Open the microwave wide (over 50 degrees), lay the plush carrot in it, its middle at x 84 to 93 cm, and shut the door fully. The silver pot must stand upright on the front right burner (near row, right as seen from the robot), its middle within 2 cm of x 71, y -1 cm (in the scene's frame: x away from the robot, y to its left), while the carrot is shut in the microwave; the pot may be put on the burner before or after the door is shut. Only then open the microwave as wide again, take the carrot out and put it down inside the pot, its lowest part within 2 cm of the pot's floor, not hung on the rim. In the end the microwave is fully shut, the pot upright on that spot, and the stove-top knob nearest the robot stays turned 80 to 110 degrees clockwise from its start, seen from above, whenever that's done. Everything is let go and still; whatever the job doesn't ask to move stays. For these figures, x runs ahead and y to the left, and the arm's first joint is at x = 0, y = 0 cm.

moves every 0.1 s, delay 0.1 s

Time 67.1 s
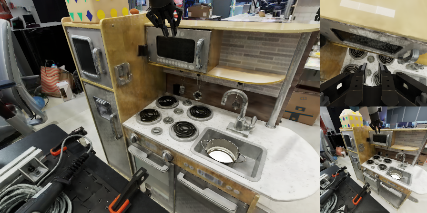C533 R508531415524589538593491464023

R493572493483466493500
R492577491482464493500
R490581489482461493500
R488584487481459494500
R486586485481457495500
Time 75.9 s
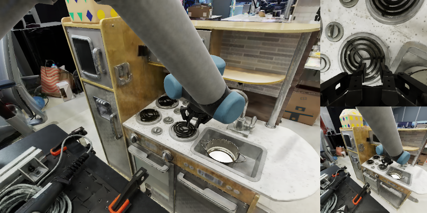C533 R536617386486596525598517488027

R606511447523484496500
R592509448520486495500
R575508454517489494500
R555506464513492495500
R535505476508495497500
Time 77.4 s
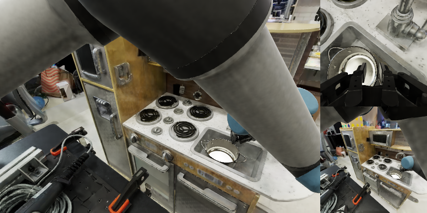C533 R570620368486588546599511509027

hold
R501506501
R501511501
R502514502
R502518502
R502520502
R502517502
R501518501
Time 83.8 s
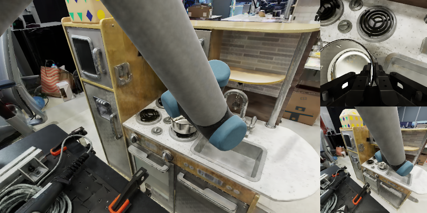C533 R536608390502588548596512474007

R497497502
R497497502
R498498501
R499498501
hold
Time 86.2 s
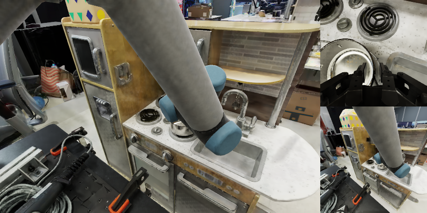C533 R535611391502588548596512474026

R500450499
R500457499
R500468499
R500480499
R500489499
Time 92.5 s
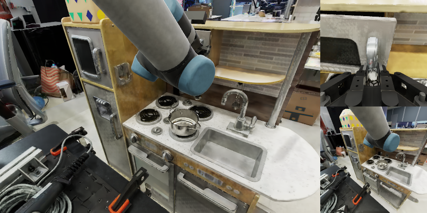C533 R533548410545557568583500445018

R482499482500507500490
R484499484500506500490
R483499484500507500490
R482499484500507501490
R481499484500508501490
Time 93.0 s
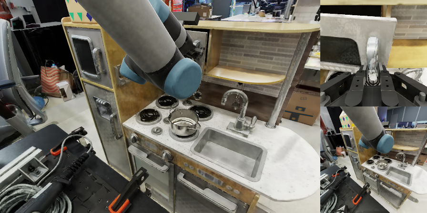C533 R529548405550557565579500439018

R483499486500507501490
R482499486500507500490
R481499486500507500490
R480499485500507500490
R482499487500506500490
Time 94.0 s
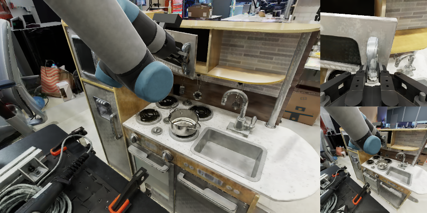C533 R518548398559557557569500428018

R479499488499507500490
R478499488499507500490
R480499489500506500490
R480499490500507500490
R479499490500507500490
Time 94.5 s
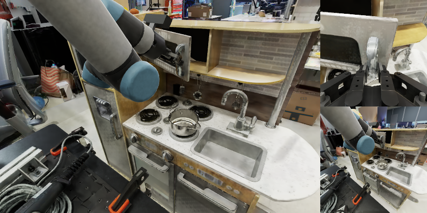C533 R513548395563557552564500423018

R478499490500508500490
R480499491500507500490
R479499491500507501490
R478499491500507501490
R477499491500507501490
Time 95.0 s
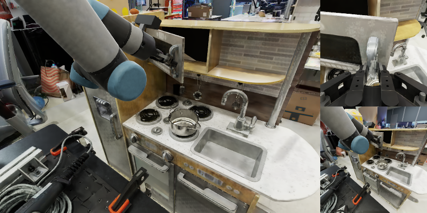C533 R507548392567557547557500418019

R479499492500506500490
R478499492500506500490
R477499492500507500490
R476499492500507500490
R479499493500507500490
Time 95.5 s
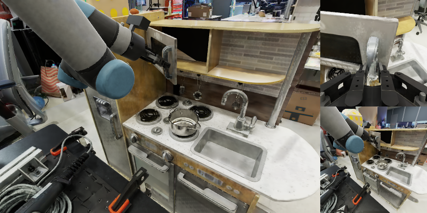C533 R500548390571557542551500414019

R478499494500507500490
R478499494500507500490
R476499494500507500490
R479499495500506501490
R478499495500507501490
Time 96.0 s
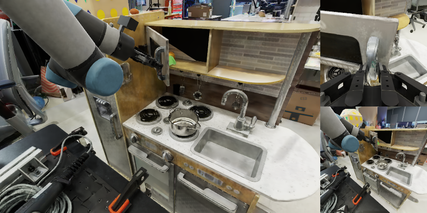C533 R495548389573557537545500411019

R477499496500507501490
R476499496499507500490
R478499496499506500490
R478499496499507500490
R477499497500507500490
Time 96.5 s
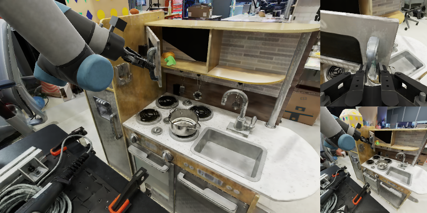C533 R488548389576557532539500408019

R476499497500507500490
R478499498500506500490
R478499498500507500490
R477499498500507500490
R477499499500508500490
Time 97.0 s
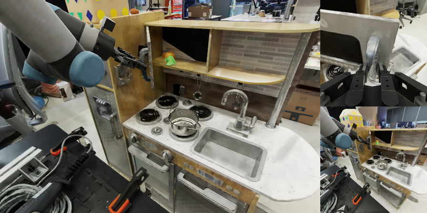C533 R482548388578557526532500405019

R479499499500507501490
R479499499500507501490
R478499500500507501490
R477499500499507500490
R480499500499506500490
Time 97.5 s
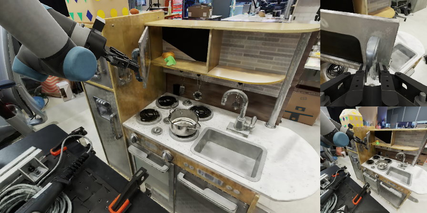C533 R475548389579557521525501403019

R482499500499506500490
R484499500500505500490
R487499500500505500490
R489499499500504500490
R492498499500503500521
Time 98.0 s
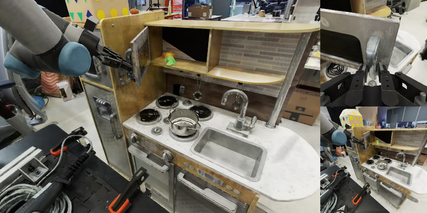C533 R471548390580557516519501402020

R494498498499502500521
R484489495499501500521
R473480492499500500521
R480467478499494501518
R490457464499487501500
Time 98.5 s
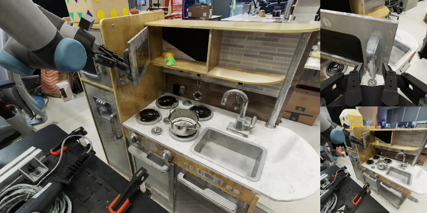C533 R466546389581557515518500402040

R506451452499481502500
R519448443499477503500
R526452446499474502520
R529456451499471502520
R529463463500470501520
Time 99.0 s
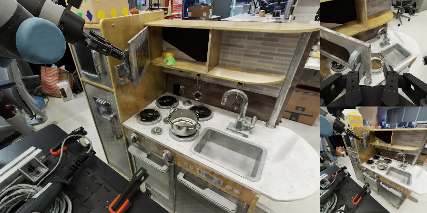C533 R470532375574560531539500408040

R528469473500469500520
R526474481500469500510
R525477486500469500500
R525479488500469500500
R524481490500469500500
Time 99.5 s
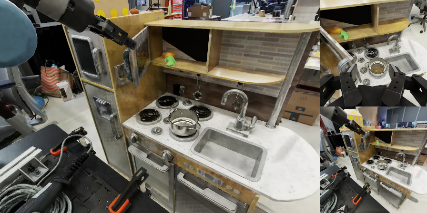C533 R478524369559561552566500425060

R524481490500469500500
R524481491500469500500
R524481491500469499500
R525480491501469499500
R519483493501476499500
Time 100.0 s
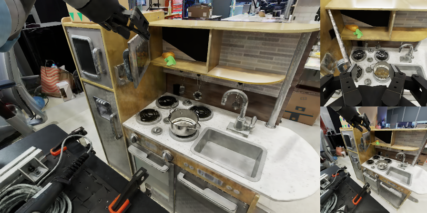C533 R485519367539562568587500450060

R513487494501484499500
R508491496501491499500
R504494497501496500500
R502496498
R501497498
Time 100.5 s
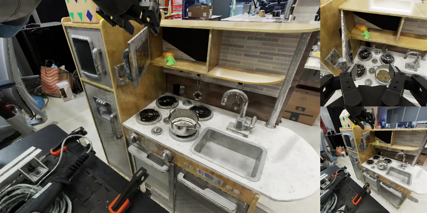C533 R488517366529562573593500463060

R501497498
R501498499
hold
hold
hold
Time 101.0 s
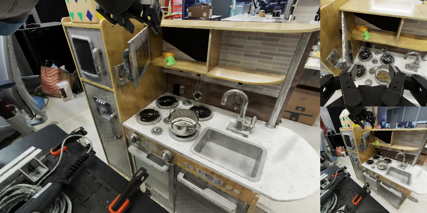C533 R489516365529561573593500463060

hold
R502500503500499499500
R508498511501498499500
R517495524503495499500
R528493539505492499500
R539494556508489499500
R547498572510486499500
R553506585512483499500
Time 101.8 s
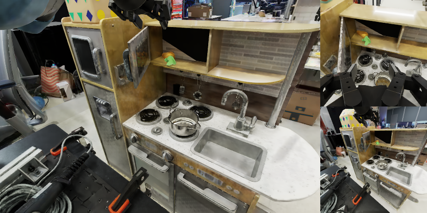C533 R499514377524556579596501470060

R554517597513481498500
R551531604514479498500
R545546609515478498500
R536560609515477499500
R523552583511483500500
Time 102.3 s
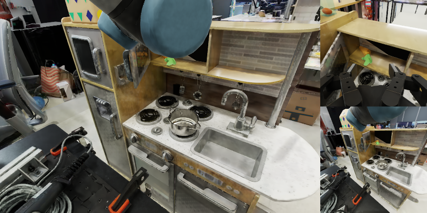C533 R514522407507544590600502491060

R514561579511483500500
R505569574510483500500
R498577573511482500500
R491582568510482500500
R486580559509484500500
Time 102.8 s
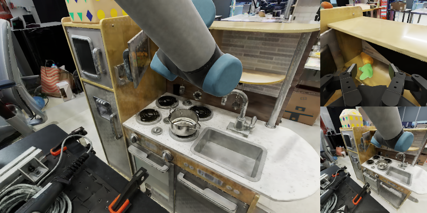C533 R518539428493534594600501507060

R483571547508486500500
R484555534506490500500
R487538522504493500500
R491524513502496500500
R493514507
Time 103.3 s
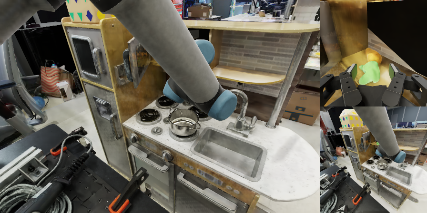C533 R514556439483528594598500518060

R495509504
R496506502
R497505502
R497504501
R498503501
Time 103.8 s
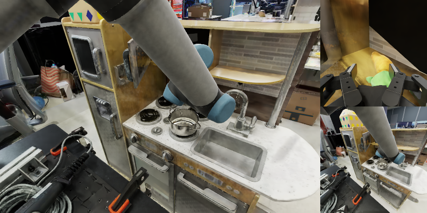C533 R513558440482528594598500519060

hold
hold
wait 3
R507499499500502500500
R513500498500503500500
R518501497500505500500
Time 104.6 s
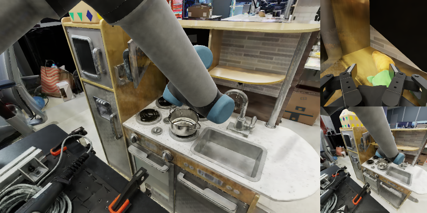C533 R513558440482528594598500519060

R518502497500505500500
R518503500500505500500
R518504504500505500500
R515503504500504500500
R511503508500503501500
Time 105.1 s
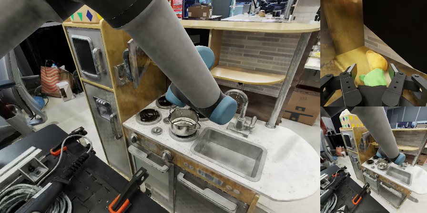C533 R518559441486528595599500515060

R506503511
R503503512
R500503513
R499502513
R499502513
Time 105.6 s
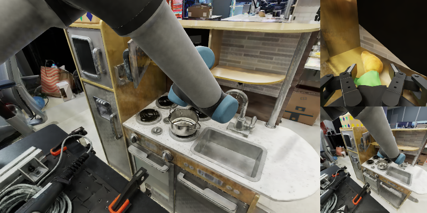C533 R519559444487527595599500513060

R499502511
R499502511
R499502510
R499502509
R499502508
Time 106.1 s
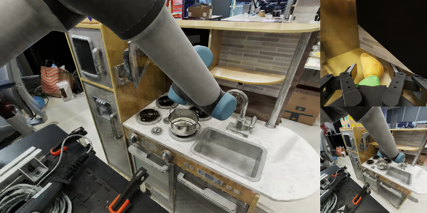C533 R519560447487527595599500513060

R499503508
R499502507
R500502505500500500460
R500502504500500500460
R500502502500500500460
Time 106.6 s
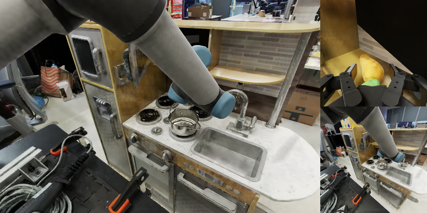C533 R519560449487527595599500513060

hold
R500501500499501500460
R500501500499501500464
R500500500499501500468
R500499500500500500468
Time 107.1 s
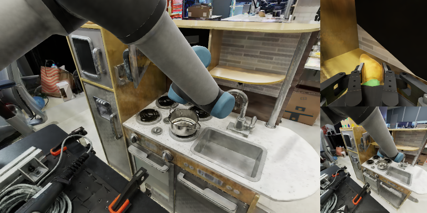C533 R519561449488528595599500513032

R500498500500500500468
R500498500
R500498500
R500498500
hold
R500497500
R500495500
R500491500503500501490
R500487500506500501490
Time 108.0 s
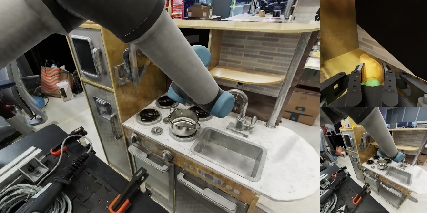C533 R519560450488528595599500513032

R500489500506500501490
R501492499505500501490
R502497499
R503501499
R503503499
